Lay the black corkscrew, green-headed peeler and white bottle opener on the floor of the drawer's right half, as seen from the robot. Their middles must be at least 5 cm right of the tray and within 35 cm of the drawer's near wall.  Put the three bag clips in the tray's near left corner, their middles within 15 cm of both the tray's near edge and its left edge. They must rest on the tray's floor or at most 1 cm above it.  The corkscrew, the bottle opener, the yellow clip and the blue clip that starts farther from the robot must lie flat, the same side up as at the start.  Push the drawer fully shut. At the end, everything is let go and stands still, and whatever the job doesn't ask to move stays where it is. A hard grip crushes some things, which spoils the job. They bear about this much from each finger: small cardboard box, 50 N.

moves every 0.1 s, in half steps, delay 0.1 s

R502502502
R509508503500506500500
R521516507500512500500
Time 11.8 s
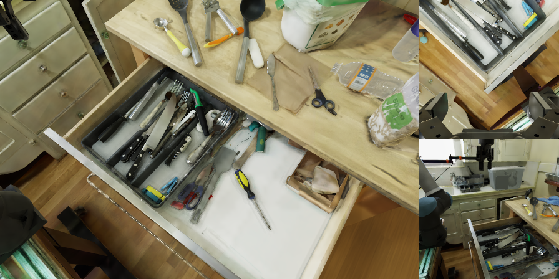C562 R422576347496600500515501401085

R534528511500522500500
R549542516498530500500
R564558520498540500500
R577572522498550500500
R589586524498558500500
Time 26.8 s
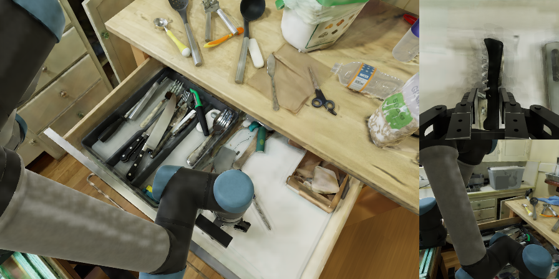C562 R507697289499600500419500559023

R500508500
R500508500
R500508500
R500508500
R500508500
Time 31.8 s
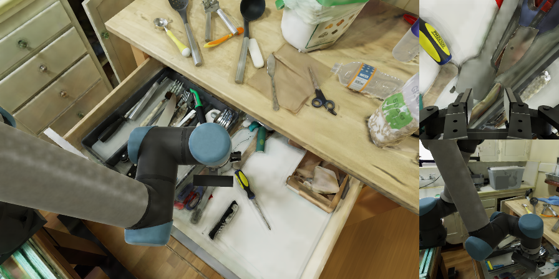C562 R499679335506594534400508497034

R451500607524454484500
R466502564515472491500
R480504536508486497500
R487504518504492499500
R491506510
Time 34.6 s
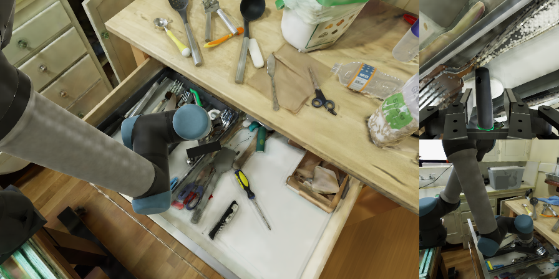C562 R491688360505589545403516479034

R507514521
R507512521
R507510517
R506510513
R506510511
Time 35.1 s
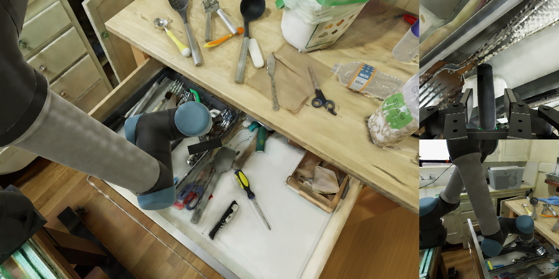C562 R491690363505589545403516479034

R504510510
R503510508
R503510508
R503510508
R503508506
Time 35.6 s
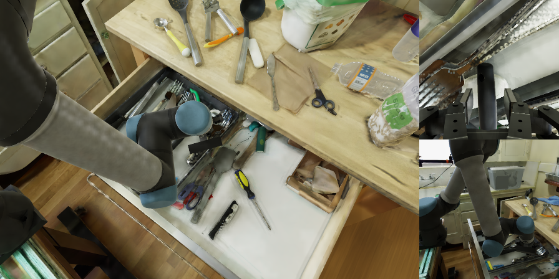C562 R491692365505589545403516479034

R503508506
R503506506
R503506506
R503506506
R503508506
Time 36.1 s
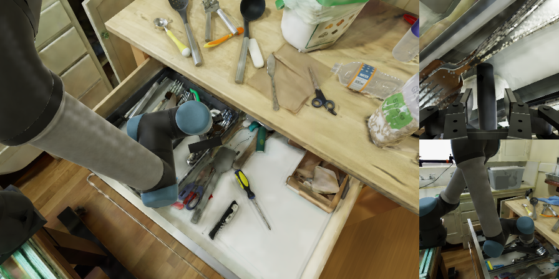C562 R491693365505589545403516479034

R503508506
R503508506
R503506506
R503506506
R505506503
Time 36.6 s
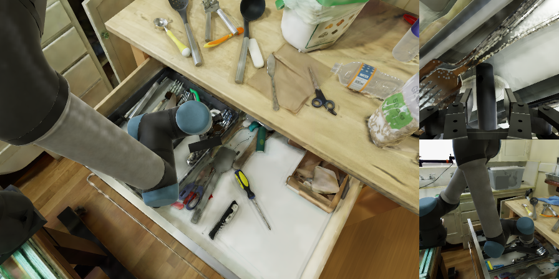C562 R491694366505589545403516479034

R505504503
R504502501
hold
hold
hold
R502500500500502500466
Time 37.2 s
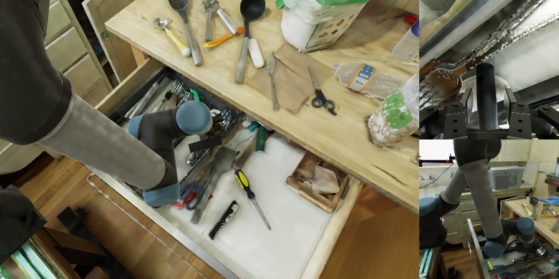C562 R492694367505589545403516479034

R502500500500502500466
R500500500500502500466
hold
R500500500500500500475
R500500500500500500479
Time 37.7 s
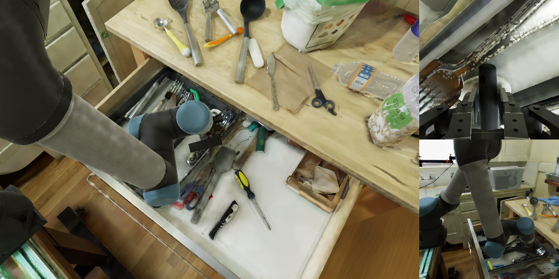C562 R492694367506589545403516480021

R500500500500500500479
R500500500500500500479
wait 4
R495488495
R492476489
R486462476
R482450464
R481432444
R479416431
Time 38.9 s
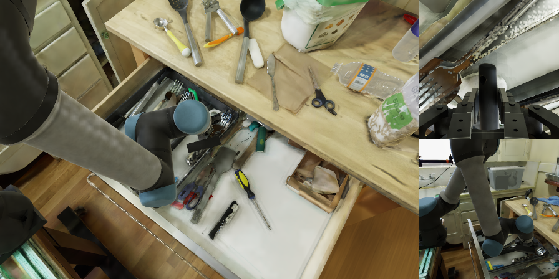C562 R490690364506589545403516480021

R480398414
R480386402
R485408421
R489434443
R493460467
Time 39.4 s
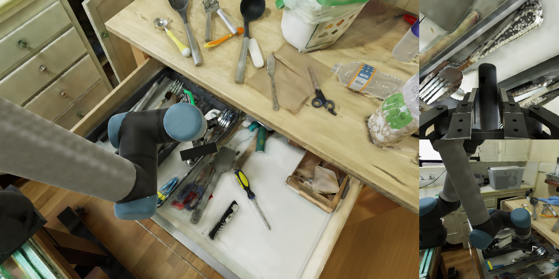C562 R488676352506589545403516480021

R495478483
R499488492
hold
R501504504
R501506506
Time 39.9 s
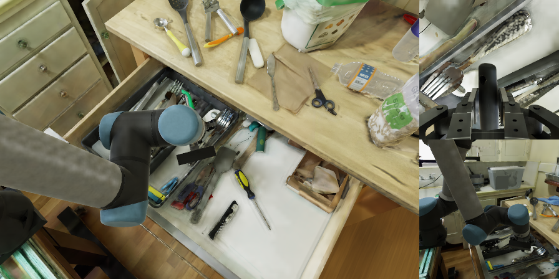C562 R487673349506589545403516480021

R501508506
R501508506
R501506506
R501504504
hold
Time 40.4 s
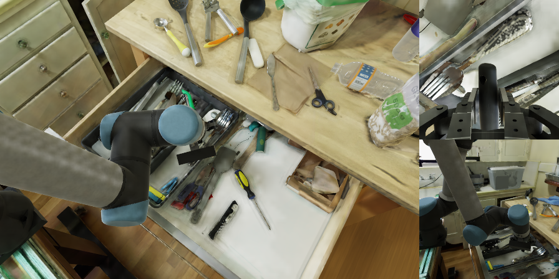C562 R487673350506589545403516480021

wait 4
R516502489
R557508466498498500490
R616520430496496499490
R678534384494496499490
R726548335492494499490
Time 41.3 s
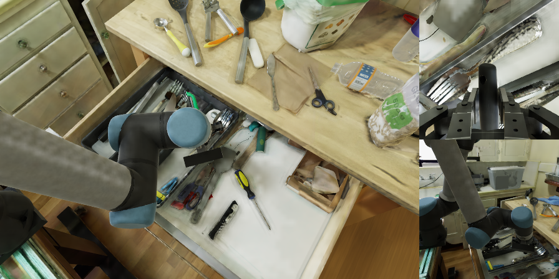C562 R495675345506590544404516479021

R687542356494496499490
R698550326494494499490
R695554304496494499490
R652544339496496499490
R648548324496494501490
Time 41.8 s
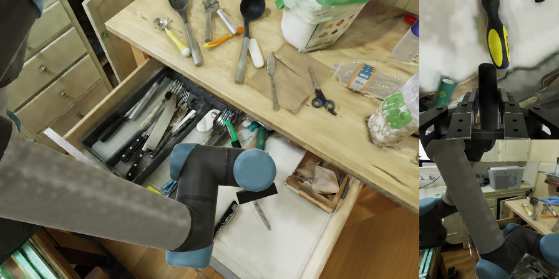C562 R526682321505591541405516475021

R624546332
R600540356
R570530393
R542520432
R520512462
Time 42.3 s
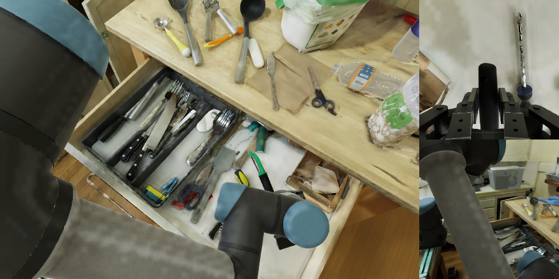C562 R542687300504592540405516473021

R509506480
R502504489
R501502494
R497502496
hold
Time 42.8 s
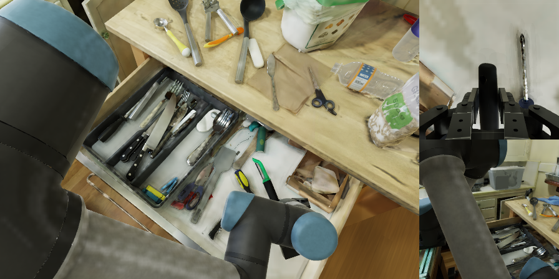C562 R543688298504592540405516473021

hold
hold
hold
hold
hold
hold
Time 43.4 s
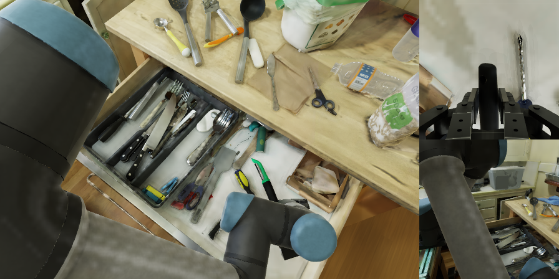C562 R543688298504592540405516473021

R502496502
R502496502
R502496502
R502496502
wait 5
R502508500
R500514500
R500520500
R500526500
R498528500
R498528500
R498528500
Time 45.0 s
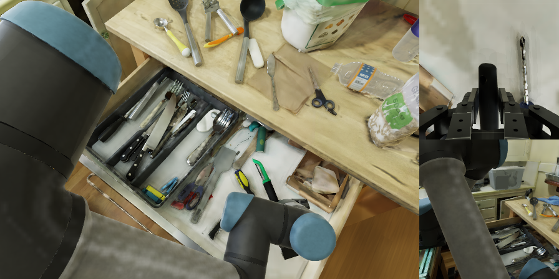C562 R543690298504592540405516473021

R496526501
R496526501
R496524501
R496524501
R496522501
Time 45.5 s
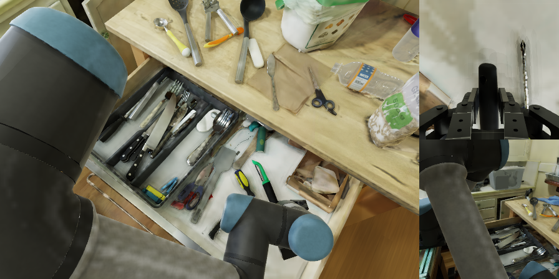C562 R543692298504592540405516473021

R496520501
R496520501
R496518501
R496518501
R498518500
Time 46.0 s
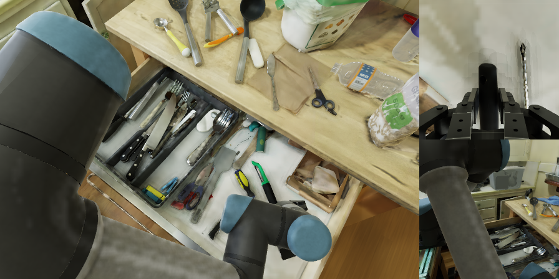C562 R543694298504592540405516473021

R498518500
R498518500
R496518501
R496518501
R496518501
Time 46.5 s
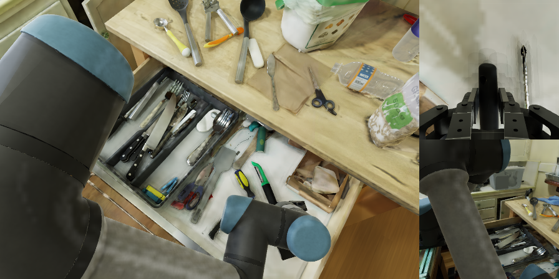C562 R543695298504592540405516473021

R496516501
R496516501
R496514501
R496512501
R496510501
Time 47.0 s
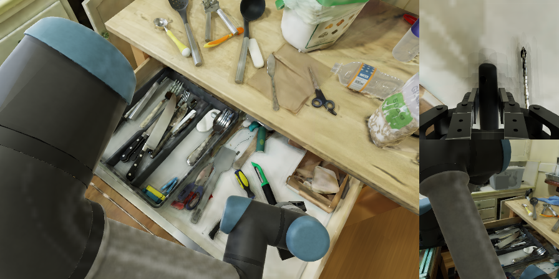C562 R543696298504592540405516473021

R496510501
R496510501
R498508500
R498504500
hold
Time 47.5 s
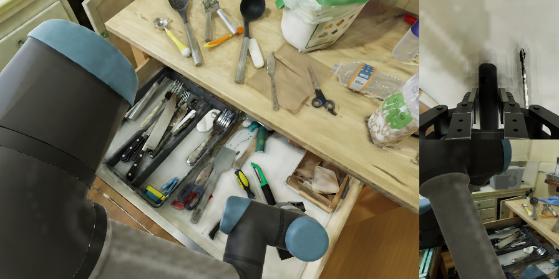C562 R543697298504592540405516473021

hold
hold
hold
R500498500500500498514
R500498500500500498513
R500498500500500498513
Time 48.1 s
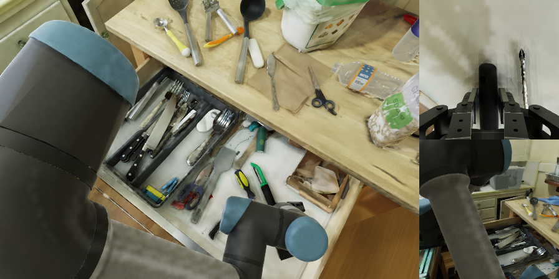C562 R543697298504592540405516473021

R500498500500500500513
R500498500500500500513
hold
hold
hold
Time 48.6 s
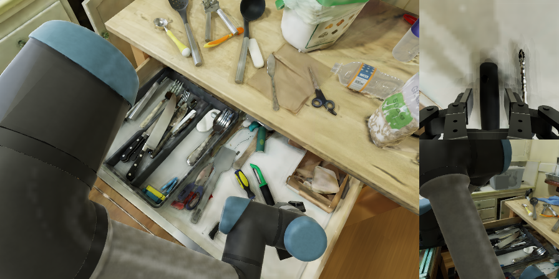C562 R543697298504592540405516473034

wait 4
R497454492
R491408485
R481366473
R472340462
R474370466
R479410473
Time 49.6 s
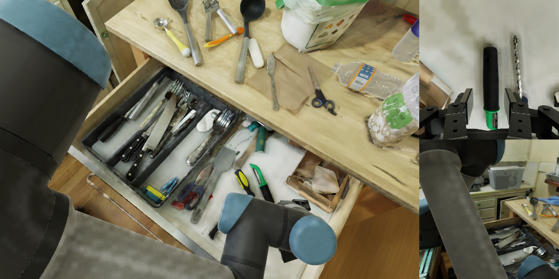C562 R541681295504591540405516473034

R487448482
R492476489
R495490493
R497498496
hold
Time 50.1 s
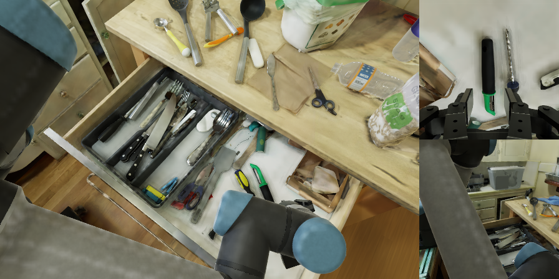C562 R539674293504592540405516473034

R500506500
R500506500
R500506502
R500506502
R500504502
R500504502
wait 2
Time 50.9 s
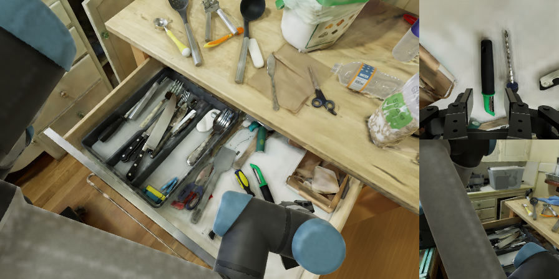C562 R539674293504592540405516473034

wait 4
R496500503
R487502510499504504500
R473506523495510509500
R455510536492516513500
R435512549487524518500
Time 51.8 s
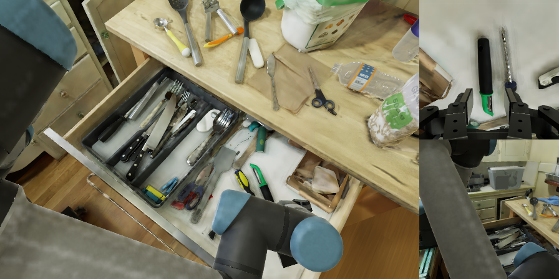C562 R537676294503592539404513475034

R417516560483530521500
R398518567478538524500
R380520574474544527500
R365520577470550527500
R350520575468554526500
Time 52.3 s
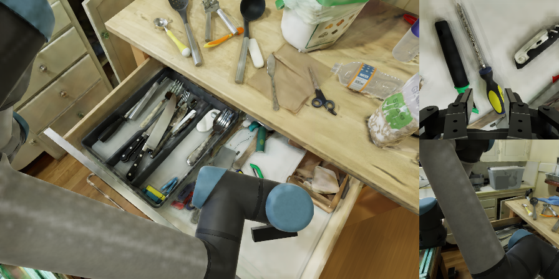C562 R523679304497595530400499493034

R340518573465556524500
R332516566463560520500
R327514559462560518500
R326512551462562514500
R329510542461560510500
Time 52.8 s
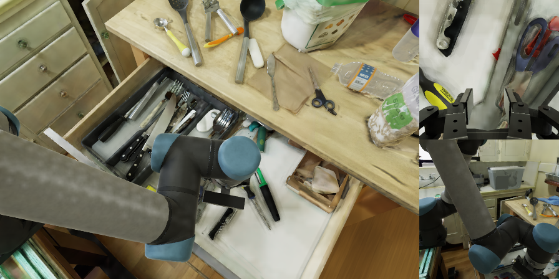C562 R498682315491599513404488524034

R335506533462558506500
R344504524464554502500
R357502515465550500500
R372500509469544497500
R389498504473538494500
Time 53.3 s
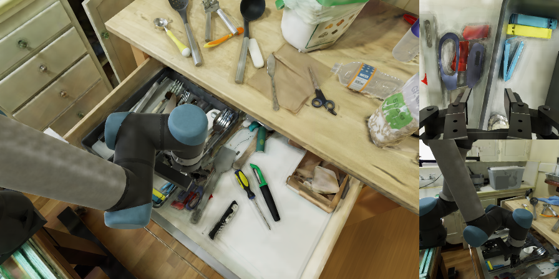C562 R475684319489599497415492552034

R411496502479530495500
R435496500485522494500
R459496499491514495500
R478496500495508497500
R490496500
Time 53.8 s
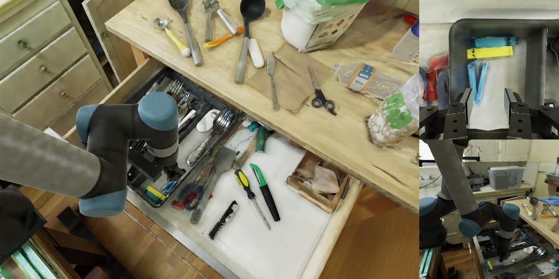C562 R463684319490599490422499563034

R496496499
R500496500
R500496500
R502496500
hold
